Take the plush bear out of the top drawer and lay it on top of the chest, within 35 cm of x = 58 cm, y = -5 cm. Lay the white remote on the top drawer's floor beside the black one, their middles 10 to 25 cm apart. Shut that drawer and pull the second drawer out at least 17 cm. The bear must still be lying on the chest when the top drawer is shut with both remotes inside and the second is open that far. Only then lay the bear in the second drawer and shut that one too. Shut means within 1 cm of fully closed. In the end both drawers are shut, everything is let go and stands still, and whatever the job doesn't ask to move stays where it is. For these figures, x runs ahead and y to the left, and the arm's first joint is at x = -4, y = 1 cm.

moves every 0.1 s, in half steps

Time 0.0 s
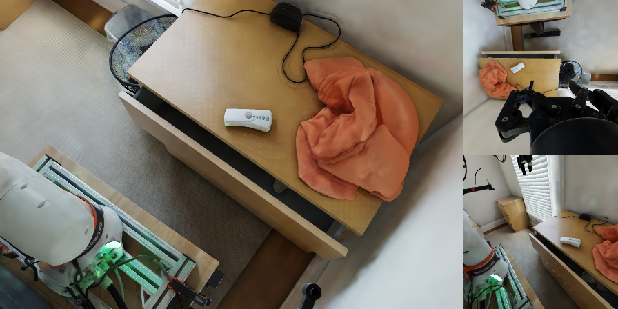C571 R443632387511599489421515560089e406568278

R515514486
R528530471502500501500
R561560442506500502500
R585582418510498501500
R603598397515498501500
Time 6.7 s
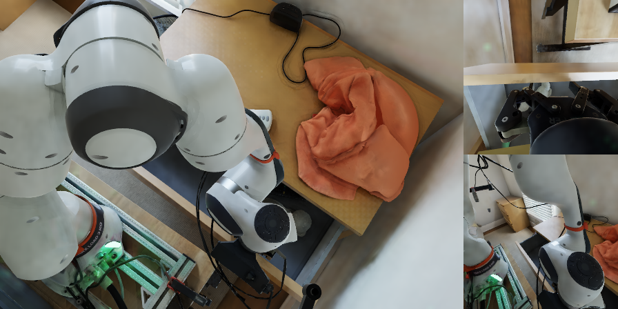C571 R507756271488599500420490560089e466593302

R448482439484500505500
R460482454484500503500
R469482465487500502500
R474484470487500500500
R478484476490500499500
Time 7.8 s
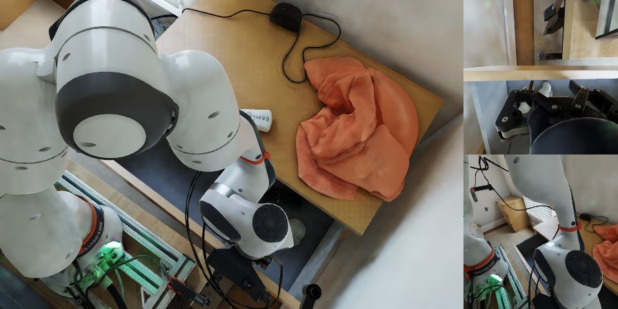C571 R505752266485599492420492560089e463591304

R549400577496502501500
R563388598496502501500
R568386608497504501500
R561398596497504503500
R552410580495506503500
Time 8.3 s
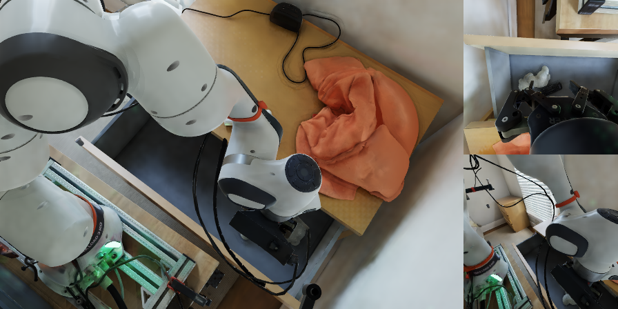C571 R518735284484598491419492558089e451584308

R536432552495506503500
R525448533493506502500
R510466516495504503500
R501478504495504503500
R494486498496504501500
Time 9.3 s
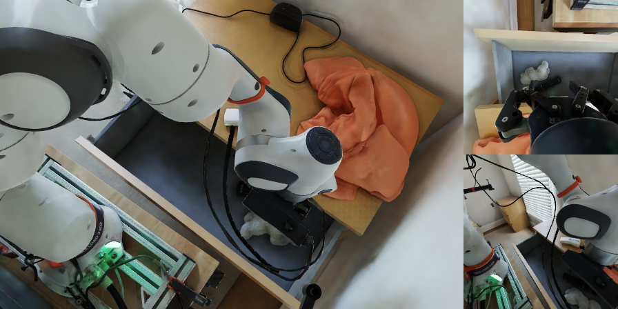C571 R523727289483598489420493560089e448582308

R493496502
R494498500
R494500500
hold
hold
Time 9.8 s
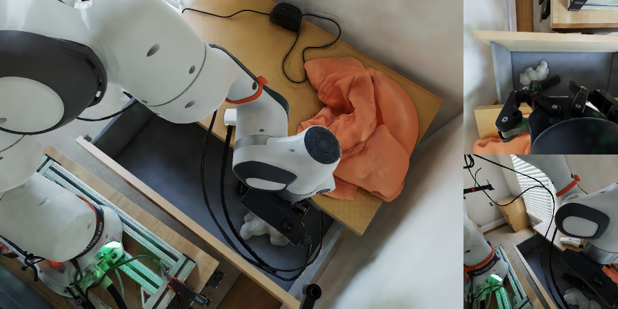C571 R522727290482598489421493561089e447581306

hold
R504502499
R504502499
R504502499
R504502499
R504502499
R504502499
R504502499
R504502499
R504502499
R504502499
R504502499
R505502497501506498500
R505504497501514498500
R506506496503530499500
R506510494504544499500
R508512494506554500500
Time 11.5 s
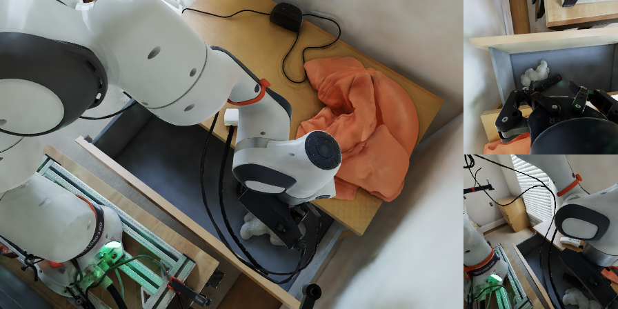C571 R522727289483598492430493571089e448581306

R508514494506560500500
R508514496508562502500
R504516499508562502500
R504516501509562505500
R503516503509562505500
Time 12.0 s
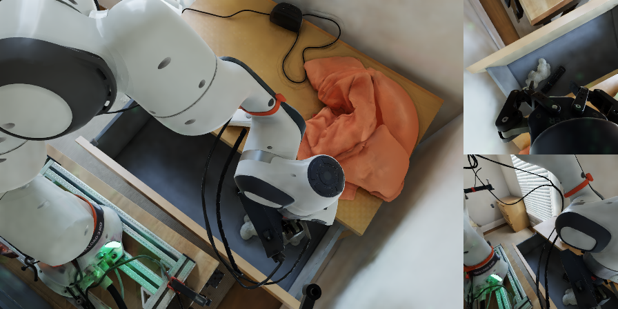C571 R523729287484599501457492590089e450583305

R503516505511564506500
R504516506511564506500
R506524502511564504500
R509532499511562504500
R509540497510562503500
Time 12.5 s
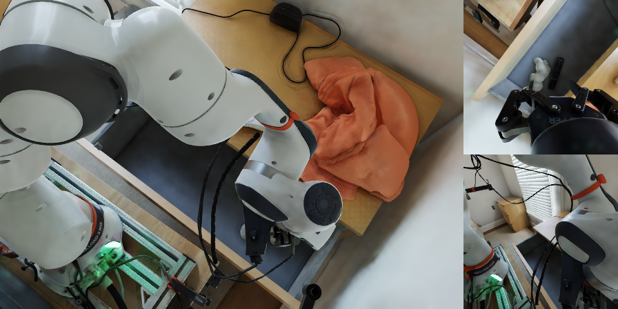C571 R524732285487598513498486599089e454584305

R512544495510562503500
R515552494508562502500
R516558495508562502500
R518578491504552501500
R519596487498542499500
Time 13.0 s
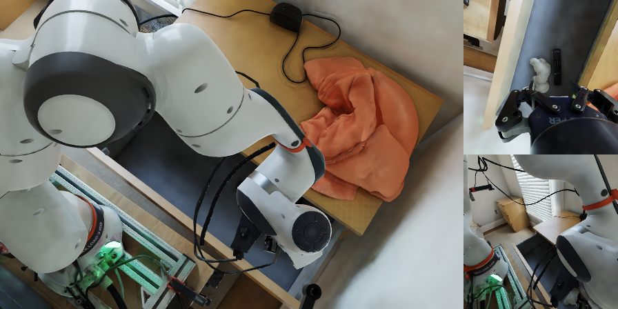C571 R525741284492597522533482593089e461590306

R517614487494526498500
R515626486490514499500
R514620488490506497500
R514610488492502498500
R516586490495500496500
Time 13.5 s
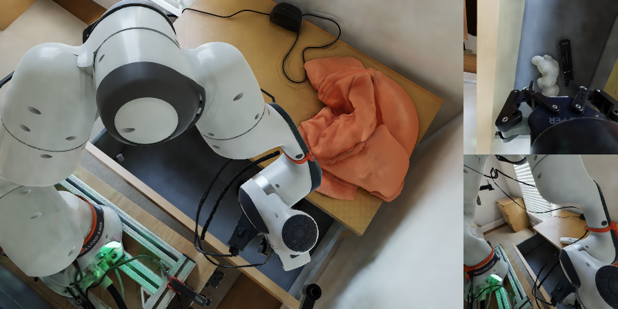C571 R526760282494598517542487590089e471602310

R518564491
R516538495
R515520499
R513510500
R510506503
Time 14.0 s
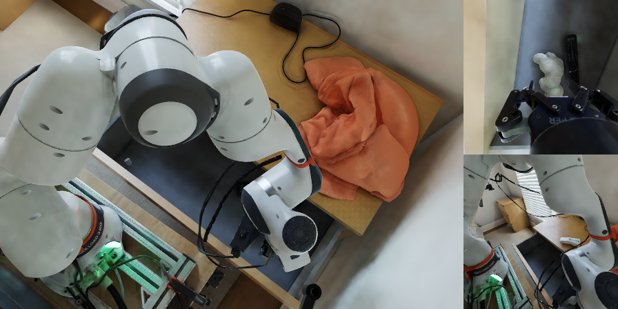C571 R527765281494599516542488590089e474608312

R508506502
R506506502
R504506501
R504506499
R502504501
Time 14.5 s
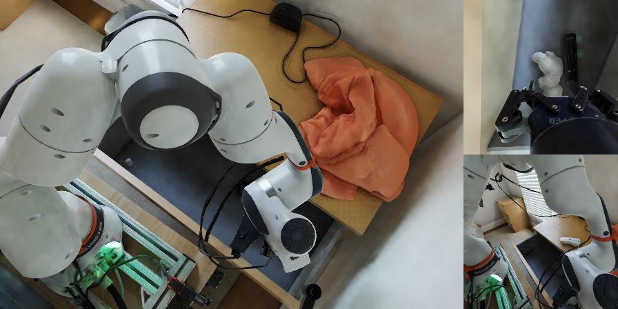C571 R528766281495598517541486590089e475608311

hold
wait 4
R503510505
R505522510502500501500
R512550521508498502500
R516576528511498504500
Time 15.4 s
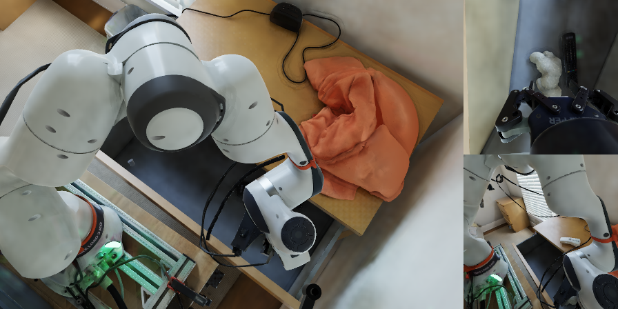C571 R529769283496598518541485590089e477611311

R516590528511498504500
R514596528511500506500
R509588524507500504500
R506576521508500502500
R505560518
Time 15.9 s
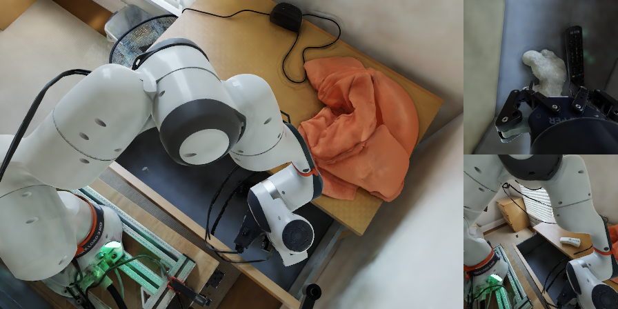C571 R530783287494597522541483589089e483623311

R506548515
R507532511
R506522508
R506512506
R505504504
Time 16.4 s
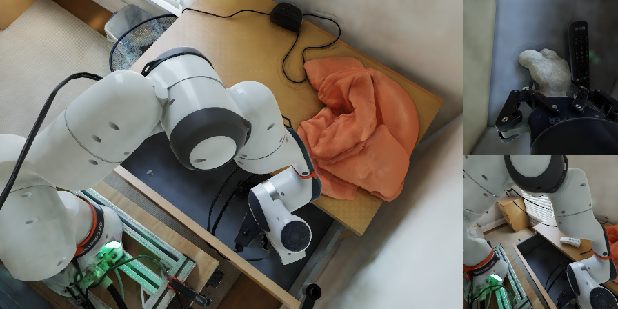C571 R529790289494597523541482589089e485629311

R506500502502498501460
R504498501502498501460
R503498503502498501460
R501498503502498501460
R501498503502500501460
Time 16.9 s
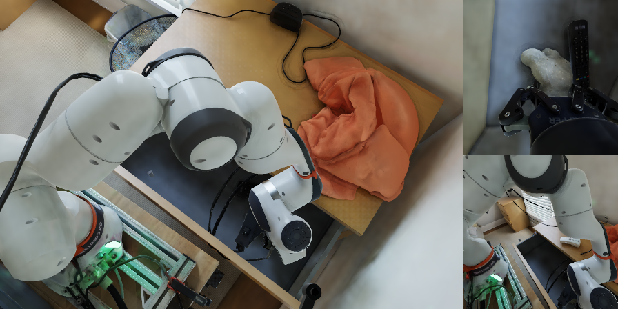C571 R530791289494597523541481589073e485629311

R499500502502500501460
R499500502502500501460
hold
hold
hold
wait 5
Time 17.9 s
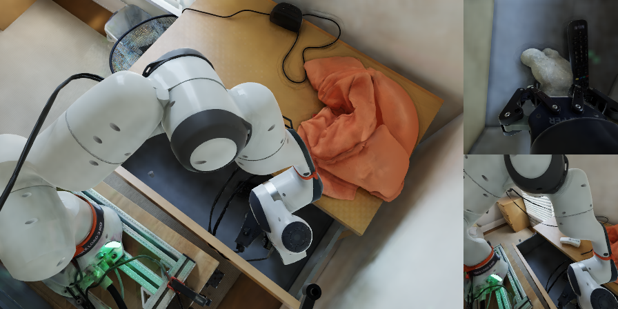C571 R530791289494597524541481589073e485628310

R498490499
R497478497
R494450494497500501490
R490422491
R476378482489502501490
R462344475481504500490
R450320480477506501490
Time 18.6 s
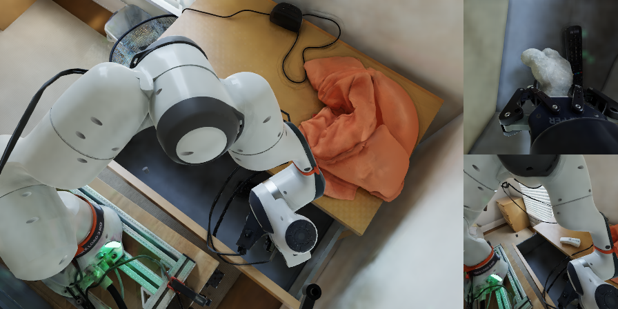C571 R530778286494598520539484591073e480619311

R443308488475508500490
R446306504477510505490
R451306516482510511490
R460310527487510513490
R465316537493512517490
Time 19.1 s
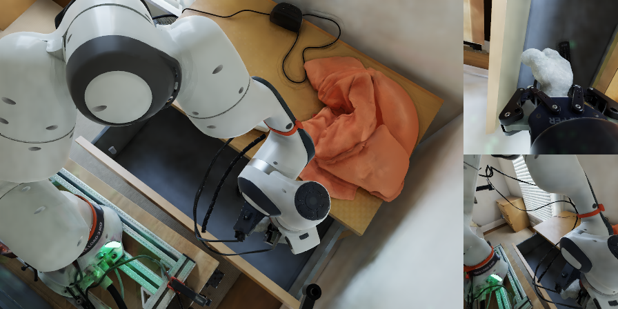C571 R527746286489599506540499592073e461595314

R467326557494512517490
R468338574496512518490
R467368607501514511490
R468394632503514503490
R470426652504514499490
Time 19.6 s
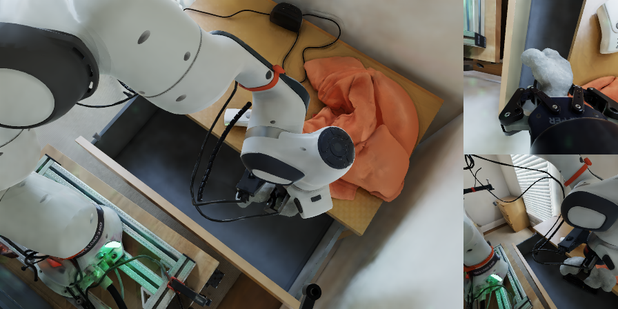C571 R525722299482598505543504590073e445581308

R469448660505514497490
R467462660505514497490
R472470659505512497490
R475474660504512495490
R478478663504512493490
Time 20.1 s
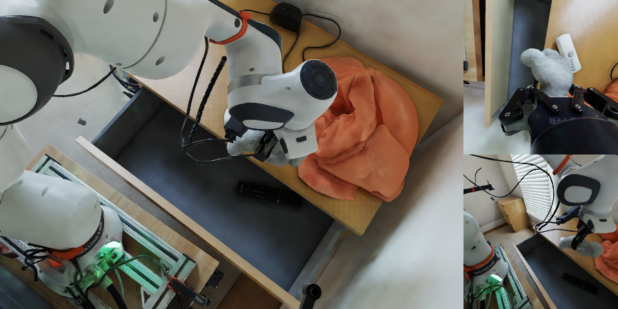C571 R520714332484598509547500588073e437578307

R478484665507514492490
R479490668509514490490
R475498667509516490490
R476506665510514489490
R472516663508514488490
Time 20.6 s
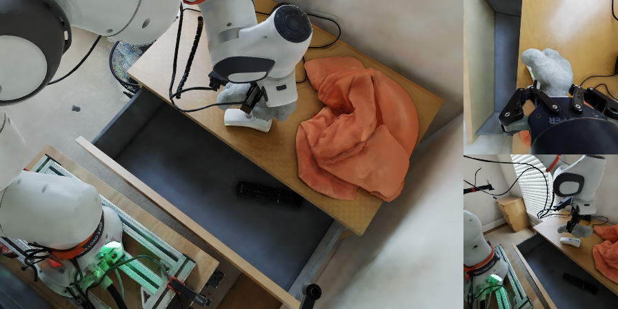C571 R513712362487598516550493587073e433579313

R470524663508514488490
R468530662508514488490
R468534662508514488490
R470540656508516488490
R471544655508516488490
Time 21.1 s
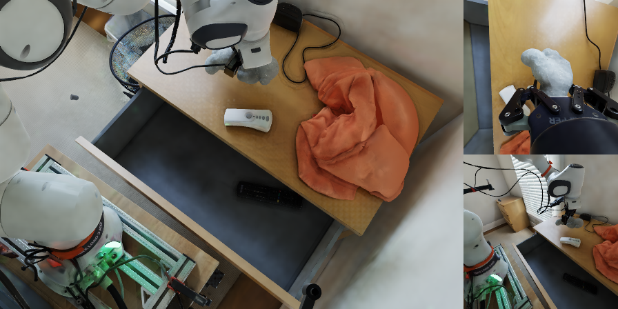C571 R504717391493597522552485584073e430584323

R484556613506514489490
R497564573502512492490
R509564537502510494490
R515556518502510494490
R517540514504508495490
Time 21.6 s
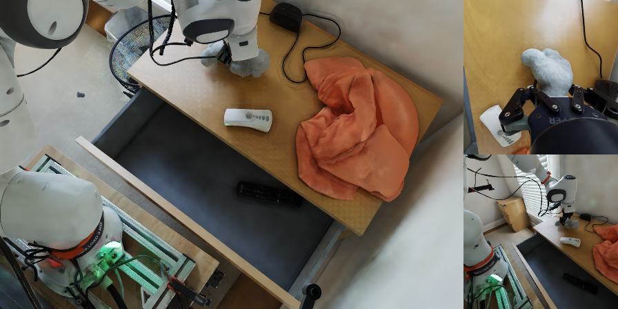C571 R502728401496597522555484582073e430592332

R513528513504504495490
R510514516504504495490
R508504515503504497490
R506500515505504497490
R506498515505504497490
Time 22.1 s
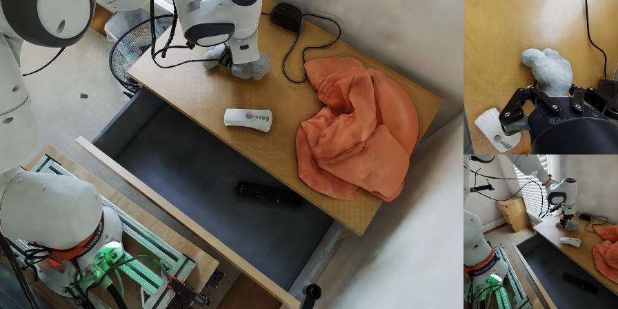C571 R503731401496597522555484582073e431594334

R505498512505502497490
R505498512
R503500509
R502500507
R503502503
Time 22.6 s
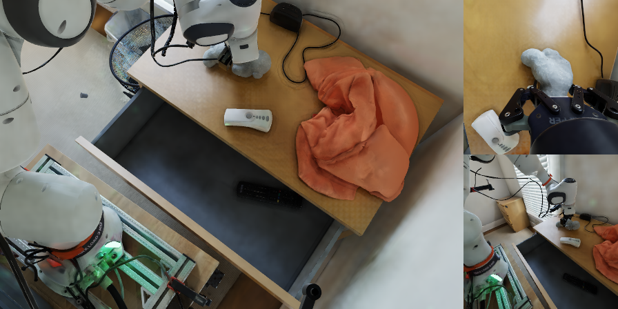C571 R503730403497597524556481581073e431594334

hold
hold
hold
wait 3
R498500499500500500516
R498500499500500500516
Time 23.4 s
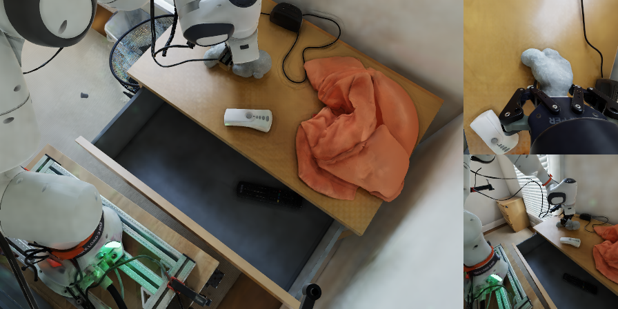C571 R503731403497597524555481581076e431594334

R498500499500500500516
R498500499500500500509
hold
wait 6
R500480494
R499462489
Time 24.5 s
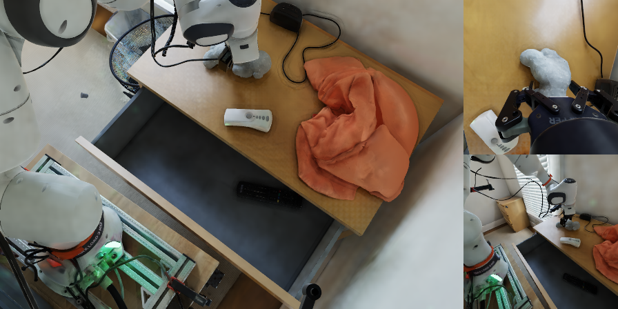C571 R503730403498597525555481581089e431594334

R500418473
R500378454
R499376407489488501500
R491390367482474503500
R488422330476464503500
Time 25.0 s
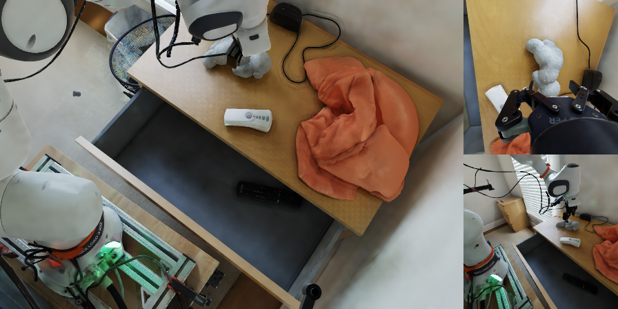C571 R509714393501598521547481586089e429585324

R488450311472458501500
R485466314474454502500
R483474324474454502500
R481476351479460501500
R482478374482466503500
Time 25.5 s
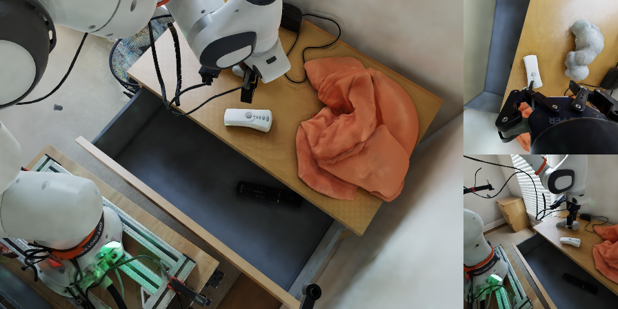C571 R513708363502600505523494597089e430576308

R478482405486474504500
R478486426490480505500
R478490451492486506500
R481492469494492504500
R482494477494494504500
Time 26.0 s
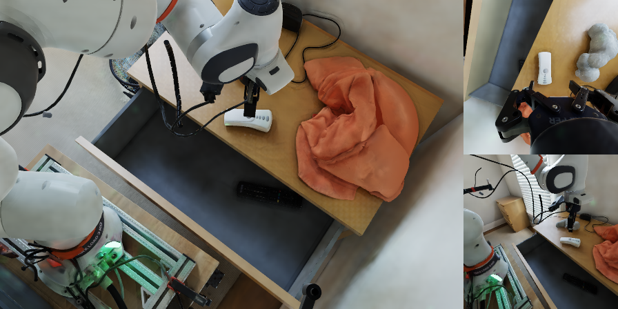C571 R512706354502600502514498599089e430573300

R485496481494496504500
R485496481494498504500
R485498481494498504500
R488496484
R491496489
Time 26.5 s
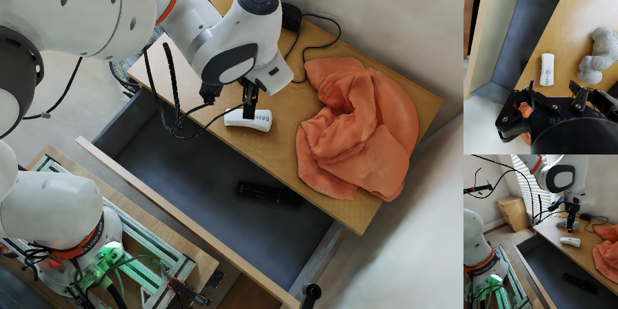C571 R511706352500600500511500599089e430573298

R496496494
hold
hold
hold
hold
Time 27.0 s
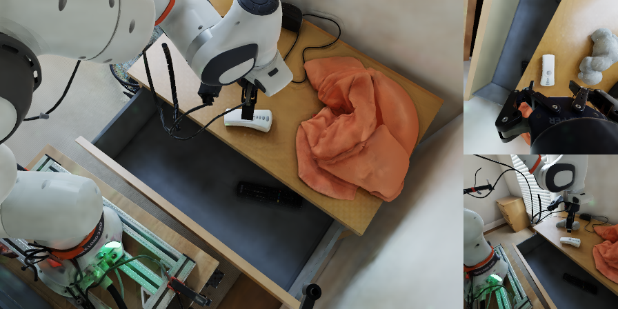C571 R510706351499600500512500599089e430572297

hold
hold
hold
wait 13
R503512503
R503526503
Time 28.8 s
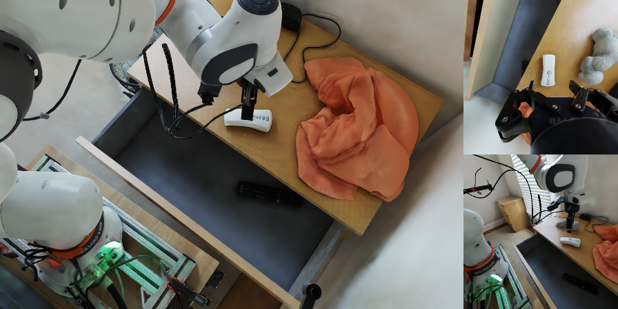C571 R510706351500600499512501599089e430572297

R505558504
R508588507
R511606506
R513616500
R513604498
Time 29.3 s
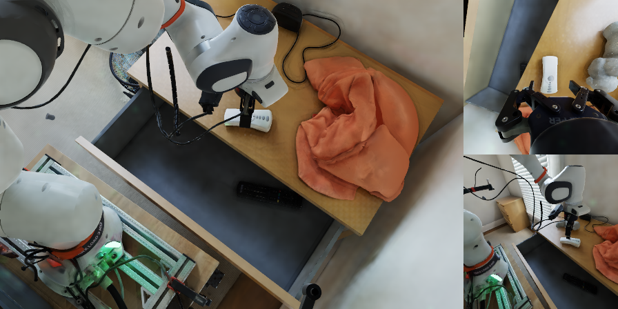C571 R510720352499600499514501599089e432578310

R515588501
R515566505
R515550507
R513534506
R511524506507498498500
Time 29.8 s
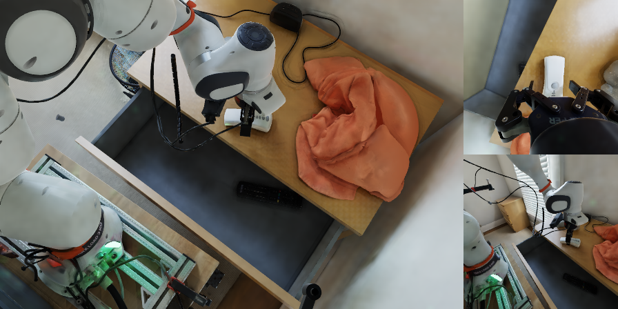C571 R510732351499600497513503599089e435584320

R508514507507498498500
R508506507507498498500
R508502507505498497460
R506500506505498497460
R507502504505498497460
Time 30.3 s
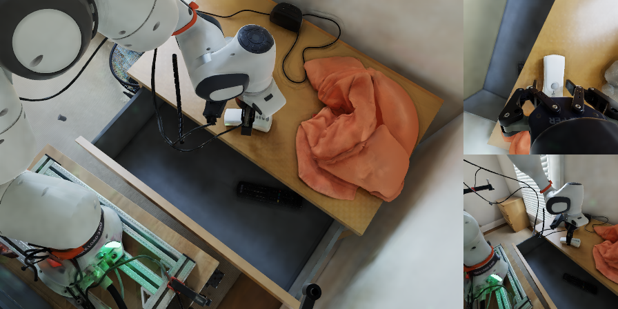C571 R511733352499600498513502599071e436585321

R505502504504498499460
R502502501503500499460
R501500498500500500460
R501502498500500500460
R501502498500500500460
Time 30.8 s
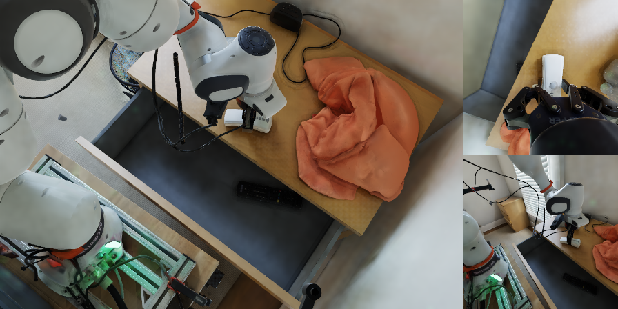C571 R512733352500600500513500599055e436585321

R501502498500500500460
R500502500
R500502500
R500502500
R500502500
R500502500
R500502500
R500502500
R500502500
R498482493
R497462489
R498430455498504499490
R495400425496510499490
R490410383496522501490
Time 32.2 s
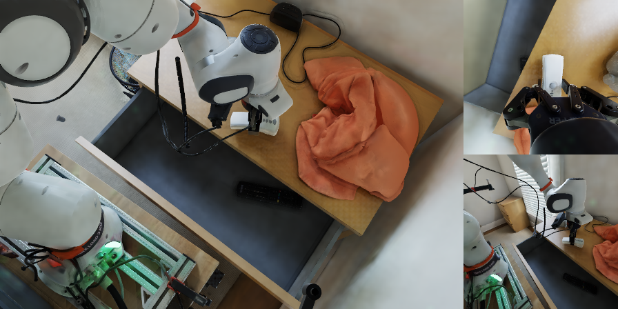C571 R517727346504600497514502599055e435582317

R482434355494534504490
R477464337494540504490
R479484331492542504490
R484494335491542503490
R491496341491540501490
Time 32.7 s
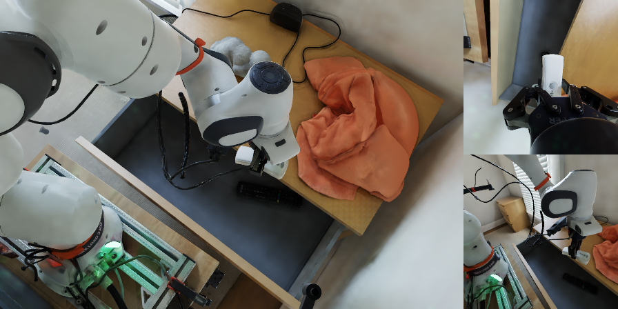C571 R519721314503599490536508593055e435575303

R500508344490542497490
R508520345489544496490
R514554359489540494490
R522584368487538494490
R526624395485530493490
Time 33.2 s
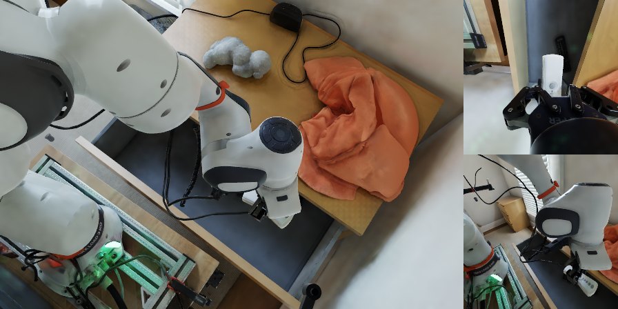C571 R522725290503599487557509582055e440576301

R528652414483522494490
R531670437482516496490
R535678450484514497490
R534682467499510502490
R530682478515508505490
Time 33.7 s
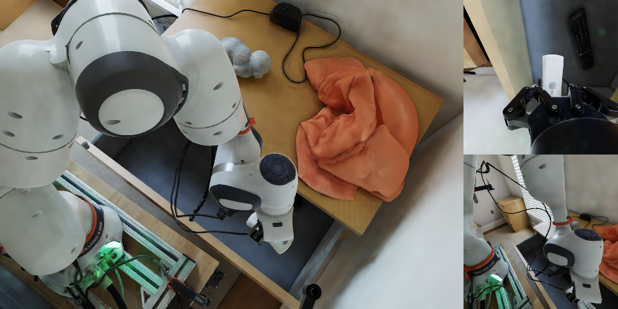C571 R525757278503598480566513574055e467598309

R527678488531506508490
R526670492541504509490
R527636494532504504490
R528606499519502500490
R523578506507500498490
